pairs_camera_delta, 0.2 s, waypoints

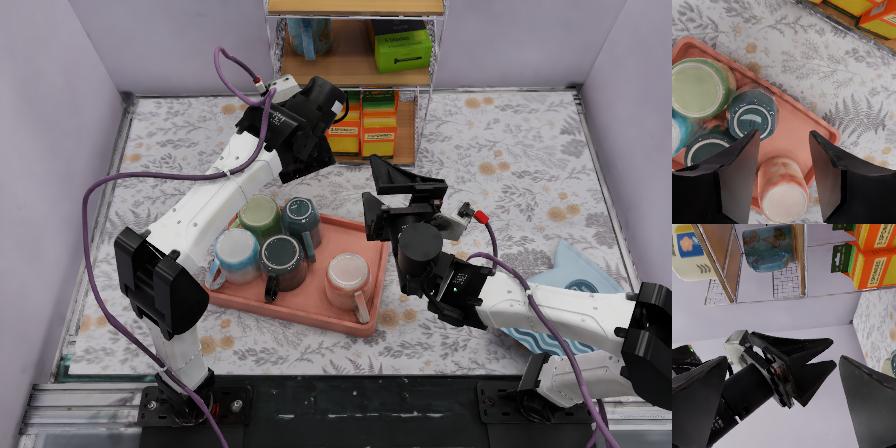R 64 -71 833, -11 -84 53, -8 54 84, 90. L -56 -104 915, -9 -12 99, 92 -38 4, 42. Camera 975, -3 -50 -86

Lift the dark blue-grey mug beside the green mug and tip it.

R: position x=+0 y=+0 z=-1 rotation rx=+0.0 ry=+0.2 rz=-0.1 grip=+1 | L: position x=-17 y=+43 z=+26 rotation rx=-9.6 ry=-3.9 rz=+0.7 grip=+1
